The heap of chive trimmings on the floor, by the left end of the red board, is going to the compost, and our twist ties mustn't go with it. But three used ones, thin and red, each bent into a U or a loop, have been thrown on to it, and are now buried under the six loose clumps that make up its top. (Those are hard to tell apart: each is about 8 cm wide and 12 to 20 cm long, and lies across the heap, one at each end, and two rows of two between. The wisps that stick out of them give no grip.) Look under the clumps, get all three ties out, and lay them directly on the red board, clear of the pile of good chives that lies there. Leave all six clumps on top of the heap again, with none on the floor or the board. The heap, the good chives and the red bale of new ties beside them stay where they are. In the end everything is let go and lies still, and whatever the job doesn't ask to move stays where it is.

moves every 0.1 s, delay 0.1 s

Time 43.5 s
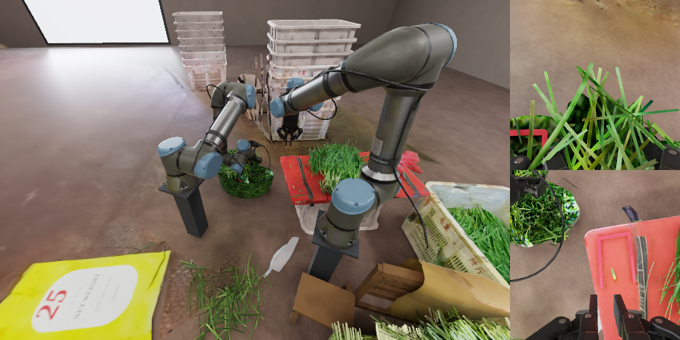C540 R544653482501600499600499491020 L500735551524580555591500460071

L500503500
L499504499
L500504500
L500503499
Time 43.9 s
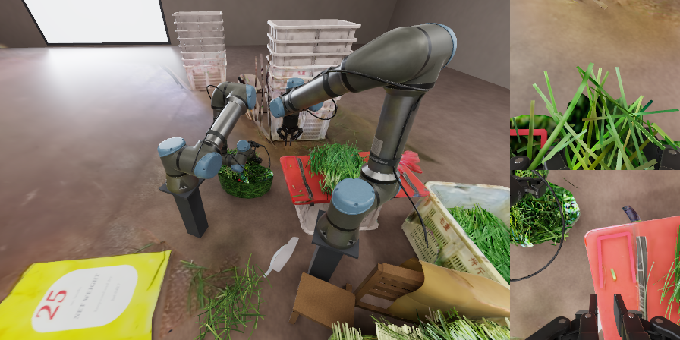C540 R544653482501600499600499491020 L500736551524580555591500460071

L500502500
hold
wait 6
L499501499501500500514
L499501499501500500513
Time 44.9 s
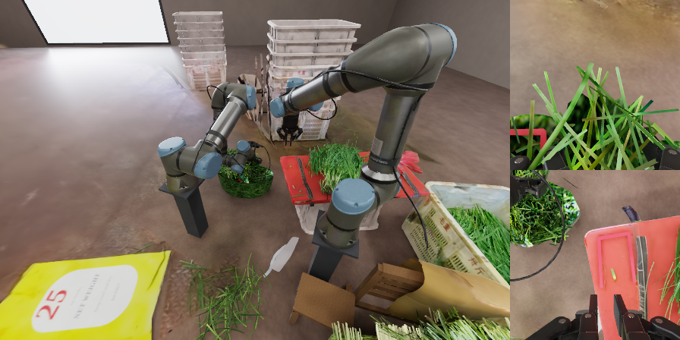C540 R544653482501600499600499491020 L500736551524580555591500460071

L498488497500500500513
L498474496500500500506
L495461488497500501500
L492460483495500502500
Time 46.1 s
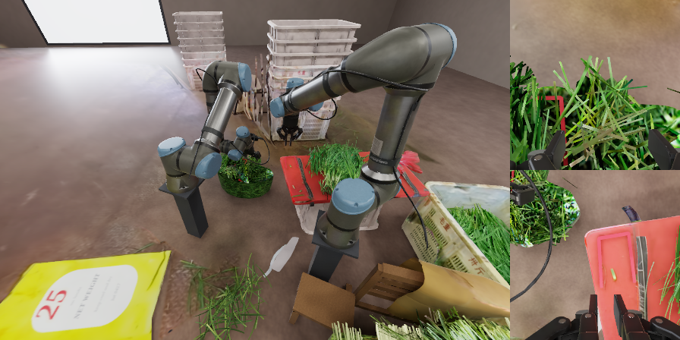C540 R544653482501600499600499491020 L494720539517591539592500460084

L494494486492500504500
L495495489494500503500
L495495489494500503500
L495495488493500503500
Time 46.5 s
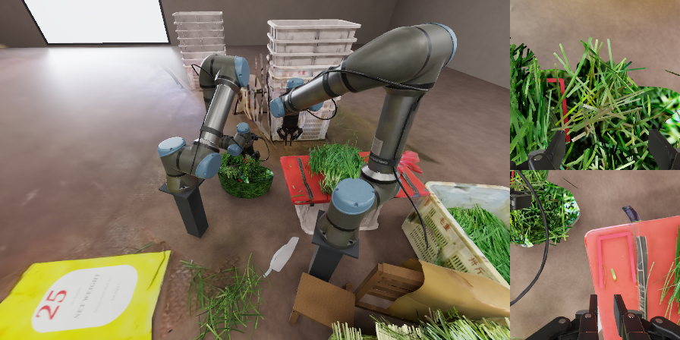C540 R544653482501600499600499491020 L492719534513594530592500460084

L494494486492500503500
L494494487493499503500
L495495489494499503500
L496495490494499503500
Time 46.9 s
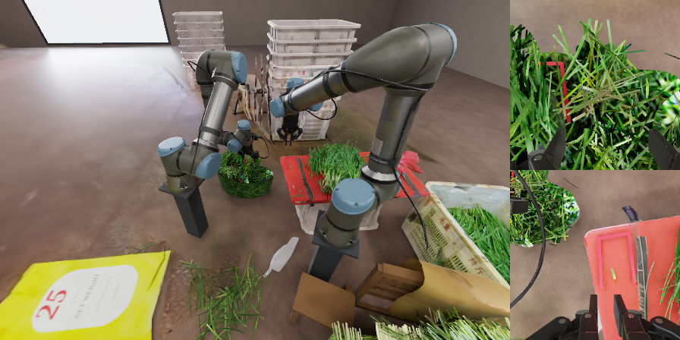C540 R544653482501600499600499491020 L490717529509597521592500461084

L497496491495500502500
L497496492495500502500
L497496493496500501500
L497496494496500502500
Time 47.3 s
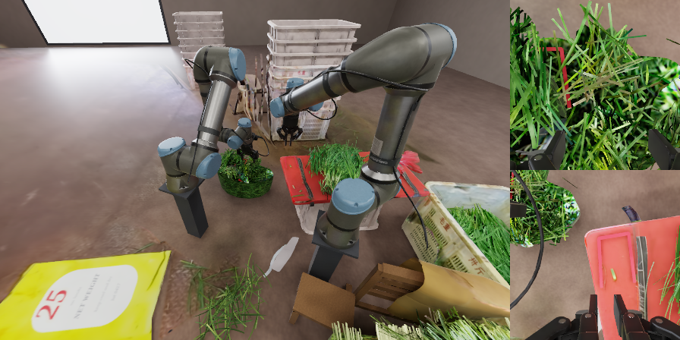C540 R544653482501600499600499491020 L488716526506599514592500461084

L497496495497500501500
L497497495497500502500
L498497495497500501500
L498498495
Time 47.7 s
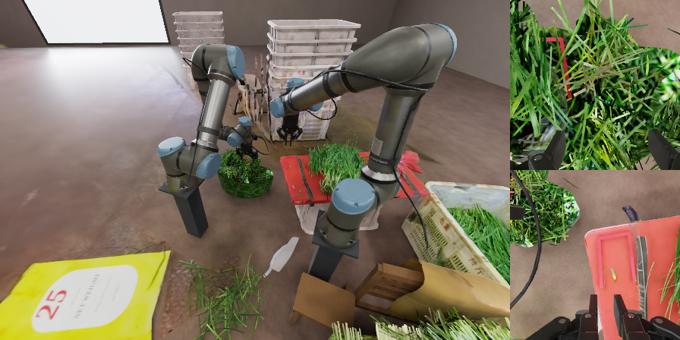C540 R544653482501600499600499491020 L487715523504600509592500461084

L499498498498500500500
L499498498
L499498498498500501500
L499498498
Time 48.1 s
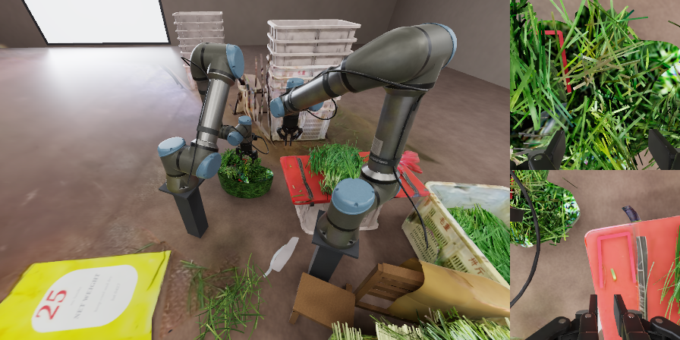C540 R544653482501600499600499491020 L487714522503600506592500461084

L499498498498500501500
L499498499
L499498498
L499498499499500501500
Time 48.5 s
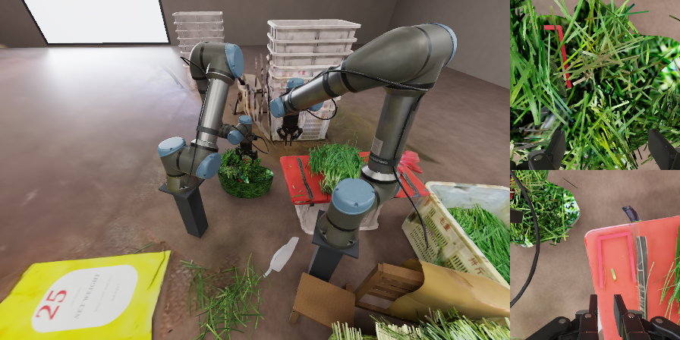C540 R544653482501600499600499491020 L486714521502600504592500461084

L500498498
L500498499
L500498499499500500500
L499498498
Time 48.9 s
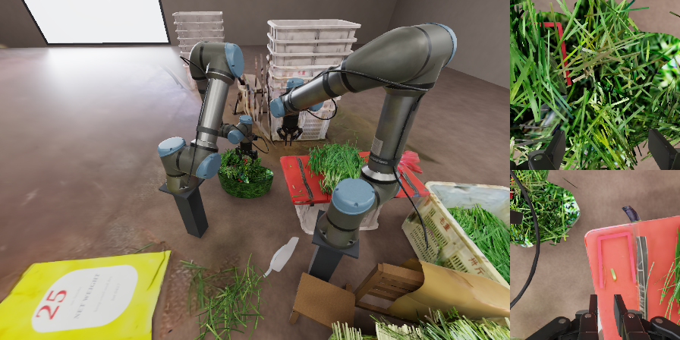C540 R544653482501600499600499491020 L486714520501600503592500461084

L499498498498500500500
L499498499
L499499499499500501500
L499499500
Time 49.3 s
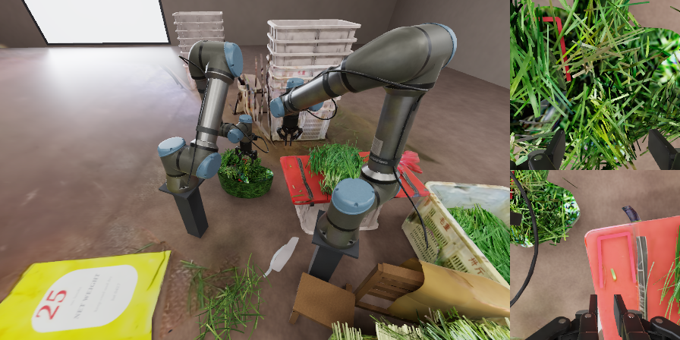C540 R544653482501600499600499491020 L485713519500600500592500461084

hold
hold
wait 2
L501505501
L501511502
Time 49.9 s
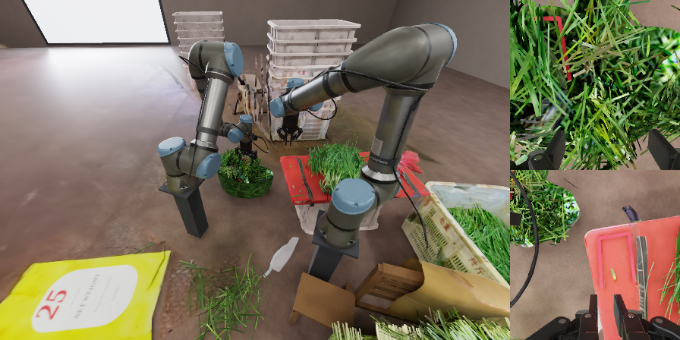C540 R544653482501600499600499491020 L485713519500600500592500461084

L501517502
L502517503
L502517503
L502517503499501500500
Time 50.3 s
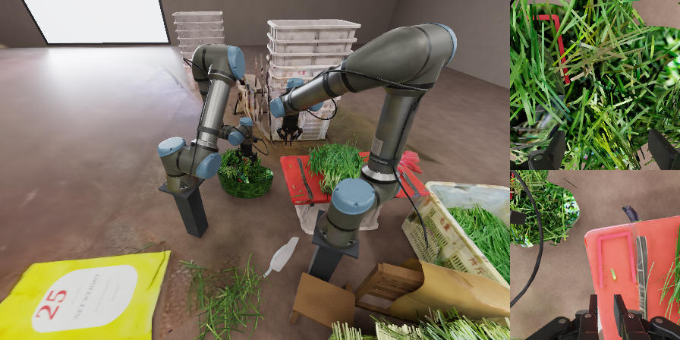C540 R544653482501600499600499491020 L486718520500600500592500461084

L501512501
L501512500
L500514500
L500518500
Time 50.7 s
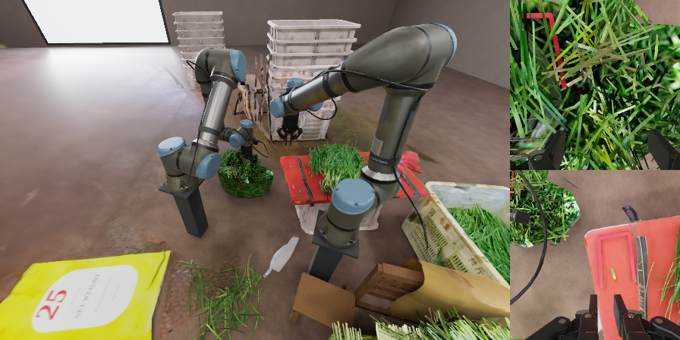C540 R544653482501600499600499491020 L486723520500600500592500460084

L500518500
L500517500
L500517500
L500512500
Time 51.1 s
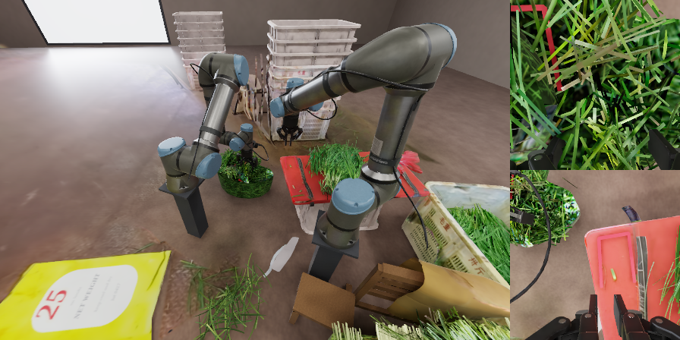C540 R544653482501600499600499491020 L486730520500600500592500460084

L500508500
L500505500
L500504500
L500503500
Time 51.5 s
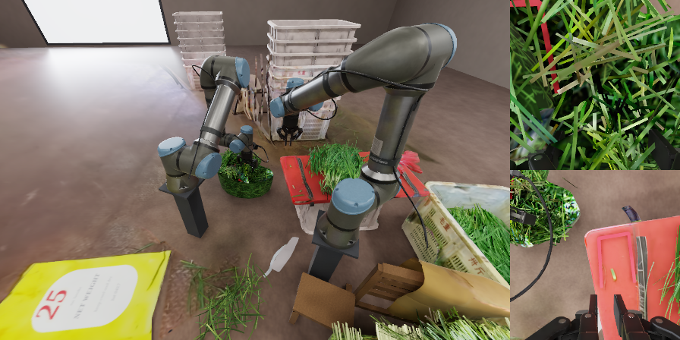C540 R544653482501600499600499491020 L486732520500600500592500460084

L501501501500500499460
L501501501500500499460
L500501500500500500460
L499501500500500500460
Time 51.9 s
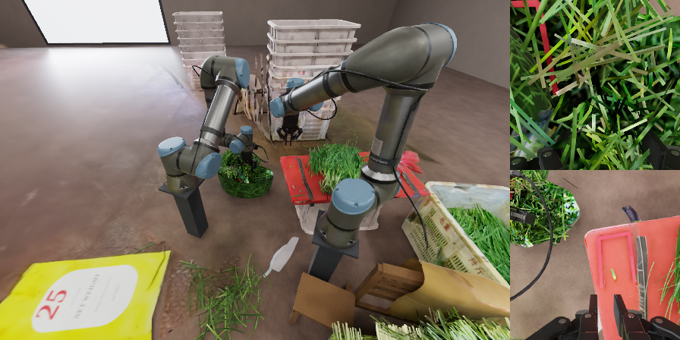C540 R544653482501600499600499491020 L486732520501600500592499460074

L499501500500500500460
L499501500500500500460
L500501499
L500501499
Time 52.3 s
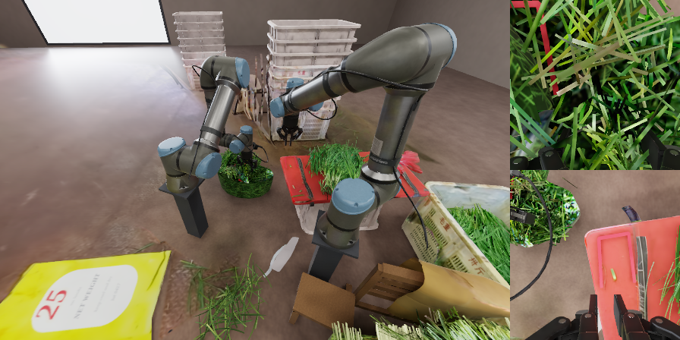C540 R544653482501600499600499491020 L486732520501600500592499460072

L499501499
L499501499
L499491499
L500481500
L500466500
L500458500
L499460499
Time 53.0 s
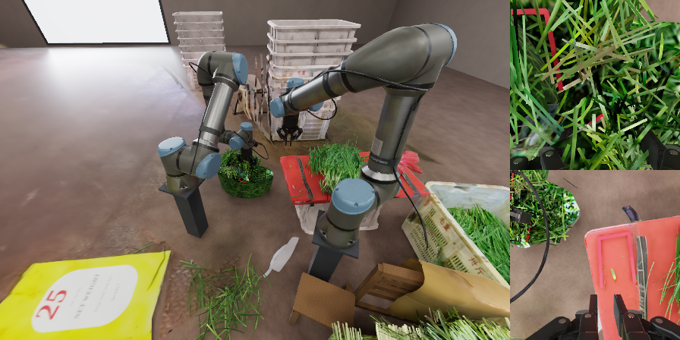C540 R544653482501600499600499491020 L486724520500600500592500460072

L500467500
L500483500
L500492500
hold
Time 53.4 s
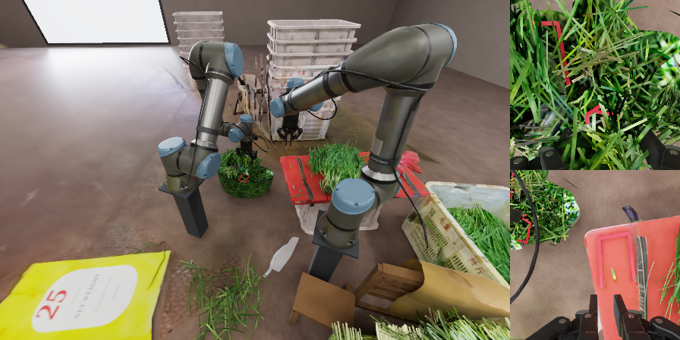C540 R544653482501600499600499491020 L486714520500600500592500460072

hold
hold
L490497506
L462489520
L425480534
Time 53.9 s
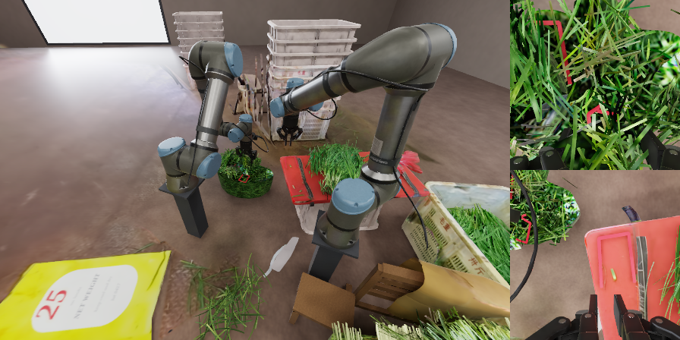C540 R544653482501600499600499491020 L484713521500600500592500460072

L397474538
L389473530
L401476518
L431484507
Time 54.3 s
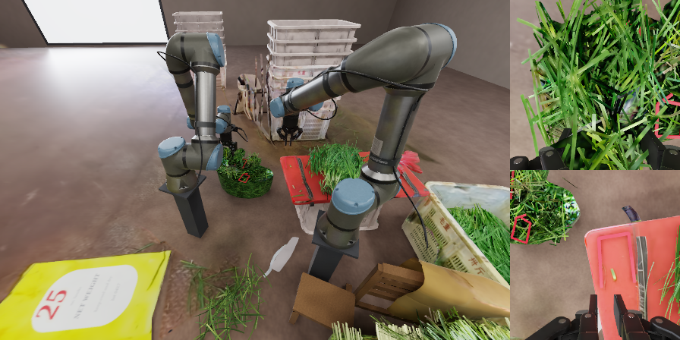C540 R544653482501600499600499491020 L445703534500600500592500460072

L468493502
L492498500
hold
hold
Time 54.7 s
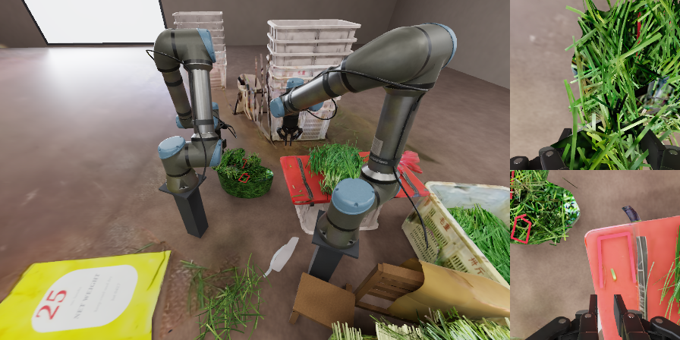C540 R544653482501600499600499491020 L436701534500600500592500460072

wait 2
R495503504
R481510514500503500500
R461522528501506500500
R441535539501509500500
R426550544500510500500
R416563544500512500500
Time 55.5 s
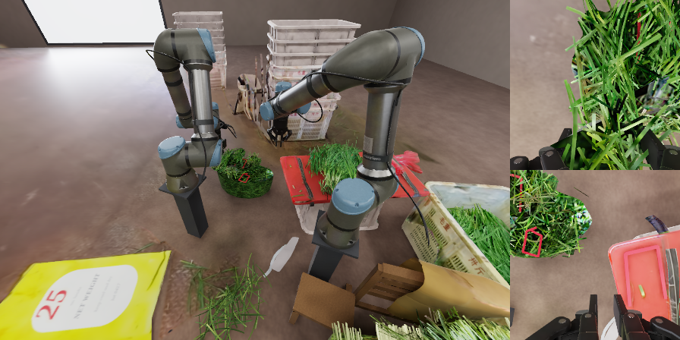C540 R529661492501600500599499484020 L436701534500600500592500460072

R412574538500513501500
R414581530500513501500
R421582520500512500500
R432577512500510500500
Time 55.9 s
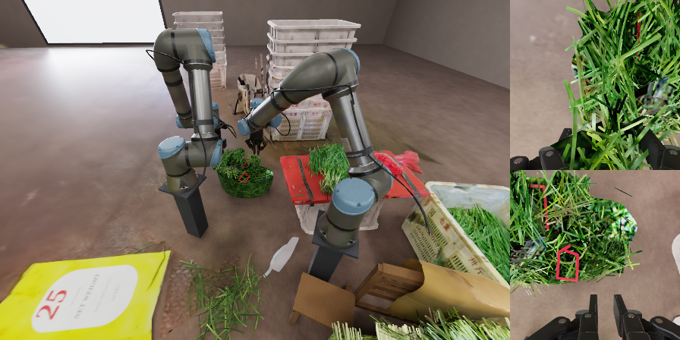C540 R498688506500600500595500468020 L436701534500600500592500460072

R448563505500508500500
R468541502500505500500
R486519500
R497505500
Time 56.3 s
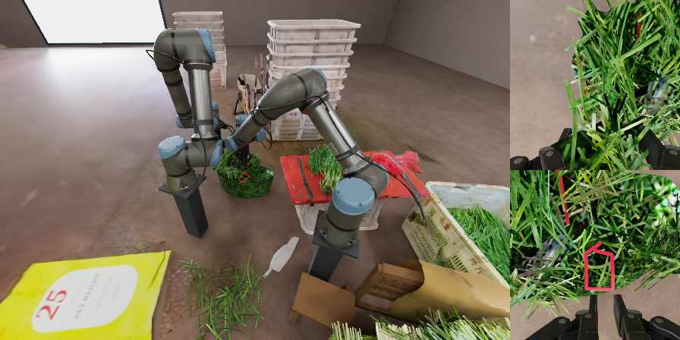C540 R481709508500600500591500459020 L436701534500600500592500460072

hold
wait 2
R505529500500499500500
R517582497500496500500
R524603494500495500500
